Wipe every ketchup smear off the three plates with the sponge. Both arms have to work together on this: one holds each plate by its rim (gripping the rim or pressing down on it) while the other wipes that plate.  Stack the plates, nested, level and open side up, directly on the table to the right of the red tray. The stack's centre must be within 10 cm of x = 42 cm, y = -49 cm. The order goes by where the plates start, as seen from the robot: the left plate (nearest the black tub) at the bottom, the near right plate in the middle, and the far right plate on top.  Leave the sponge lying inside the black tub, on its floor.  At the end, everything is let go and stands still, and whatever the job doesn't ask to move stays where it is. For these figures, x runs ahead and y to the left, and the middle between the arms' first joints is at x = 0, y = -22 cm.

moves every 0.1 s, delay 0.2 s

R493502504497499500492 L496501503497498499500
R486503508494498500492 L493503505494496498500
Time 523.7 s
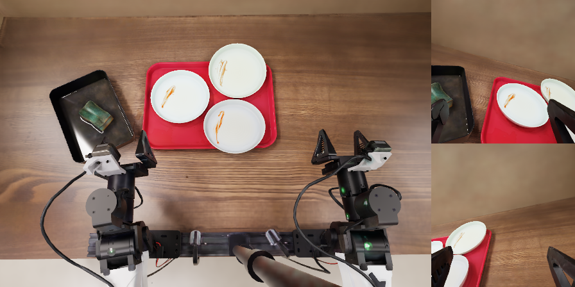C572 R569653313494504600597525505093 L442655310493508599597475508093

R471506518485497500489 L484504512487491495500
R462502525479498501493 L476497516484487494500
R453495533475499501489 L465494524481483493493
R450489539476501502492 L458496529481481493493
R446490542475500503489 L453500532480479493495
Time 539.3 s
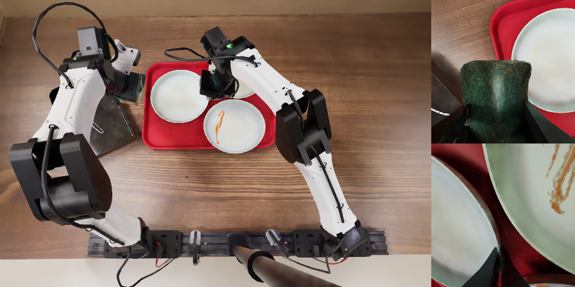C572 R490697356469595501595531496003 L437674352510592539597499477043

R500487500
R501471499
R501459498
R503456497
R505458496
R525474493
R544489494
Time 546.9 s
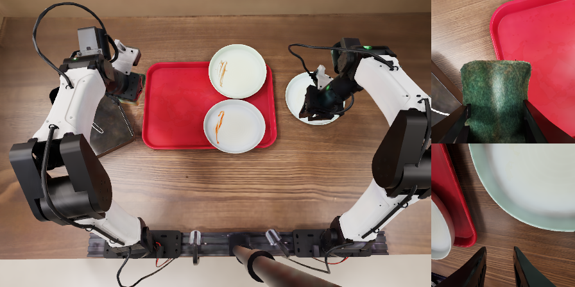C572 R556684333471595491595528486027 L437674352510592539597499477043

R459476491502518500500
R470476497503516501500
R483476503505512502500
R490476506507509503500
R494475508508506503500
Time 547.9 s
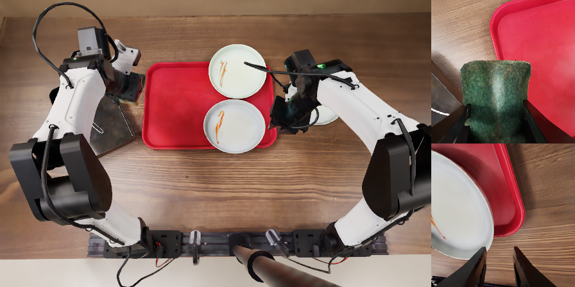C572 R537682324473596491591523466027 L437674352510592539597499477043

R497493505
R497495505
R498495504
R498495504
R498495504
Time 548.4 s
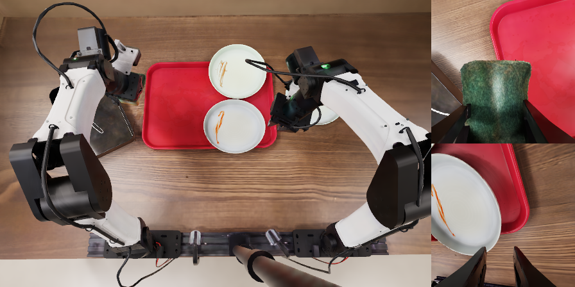C572 R536679325472596495590525465027 L437674352510592539597499477043

R499496503
R499498502
hold
hold
hold
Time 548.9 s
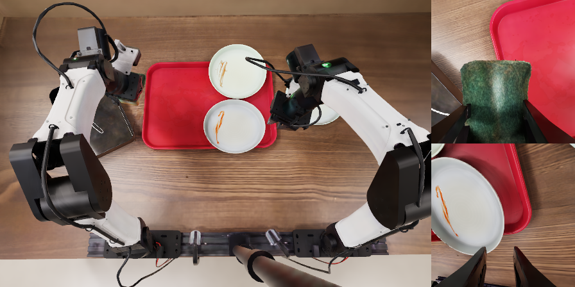C572 R536677326471596497590526466027 L437674352510592539597499477043

R500506504500496501500 L509500498
R501512509500493501500 L517500496499501500490
R498527510499489502500 L538499490498502500490
R494544507497486502500 L558495488499504500490
R494549499495486501500 L573492483499504500490
R494546491494488501500 L576490482499503499490
R497538486494491500500 L576493481499502500490
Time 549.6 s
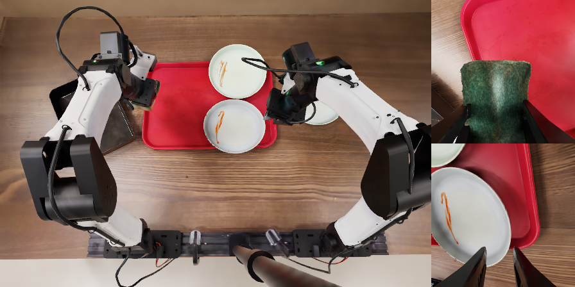C572 R533682332469595499592530476027 L450677348512593534596498472043

R499534482492494499500 L575499480498500500490
R500529481492496499500 L573506479498500500490
R502524482492497499500 L571511480497499500490
R503522482492498499500 L561517484497499501490
R503521482492498499500 L553522489497499501490
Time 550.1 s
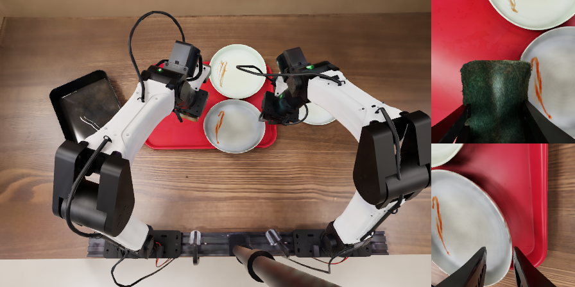C572 R531689333468595499594531483027 L484677339517594529592495462043

R503522482492498499500 L538517496498498501490
R503521483492498499500 L528509501500498500490
R502517487493498499500 L518500507502498500490
R501510492496499499500 L512495510504498499490
R501504496 L509494511504499499490
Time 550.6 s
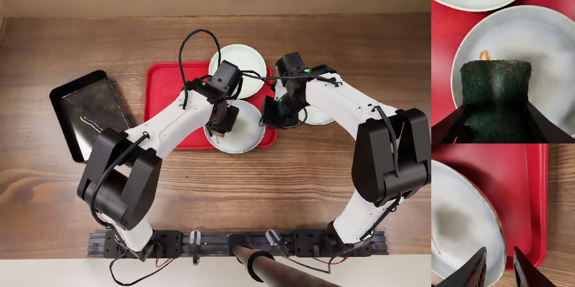C572 R532692330469595494594530483027 L501685332516596522592494460043

R501501497 L508495509504499500490
L507495508503500500490
L507495508503500500490
L507495507
L505498505
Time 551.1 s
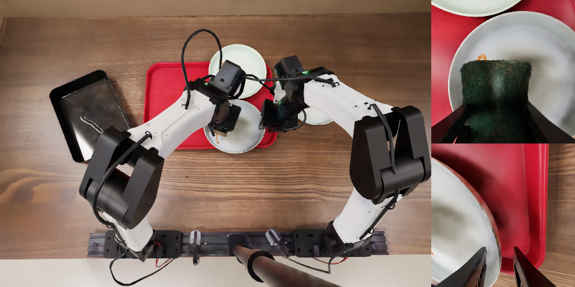C572 R532694329469595492594529483027 L502685333516596523592494461043

L502499502
hold
hold
hold
R500500501500500500473 L500503500
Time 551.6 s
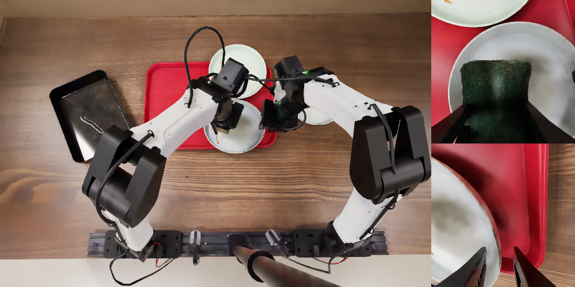C572 R532694329469595492594529483027 L503684334516595525592495461043

R500500500500500500473 L500506499
R500500501500500500492 L500516497
L498526492
L494537486497500502490
L491543481496500503490
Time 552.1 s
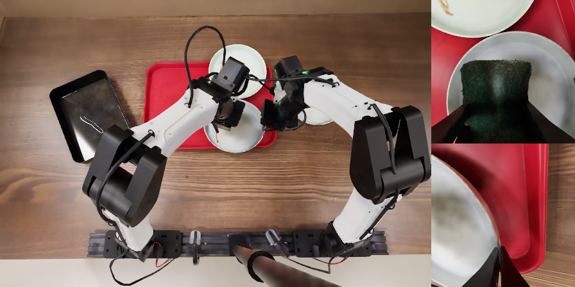C572 R532694329469595492594529483003 L505684337519594529592494461043

L491538482495500503490
L491532483495500503490
L494520480496500502490
L496512474496500502490
L499509469496500503490
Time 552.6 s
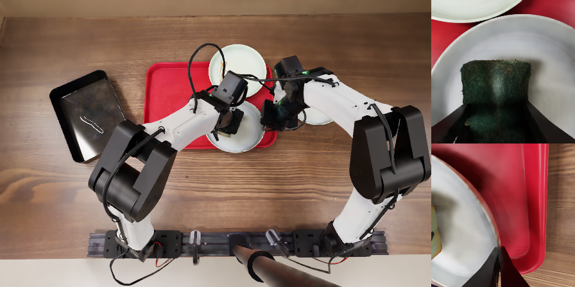C572 R532694329469595492594529483003 L505694335519594530592494461043

L502508466495500502490
R499499501 L497509475494500501490
L490511484493500500490
R499499501 L485511494493500500490
L483512500494501500490
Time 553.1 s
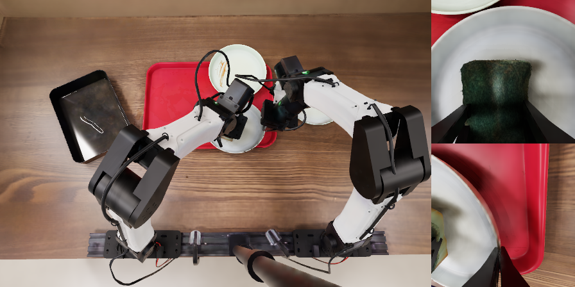C572 R532694329470595492595529484003 L506694333516593532592498461043

L482512504494501501490
L483513507495501502490
L497514509496501503490
L510514510496501503490
L497513499496502503490
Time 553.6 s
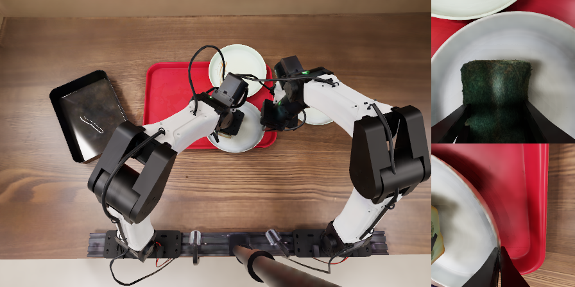C572 R532694329469595492594529483003 L505694335519594530592493462043

L479512488496501502490
L479511479496501502490
L483510473496501503490
L488510468495501503490
L493509465495501503490
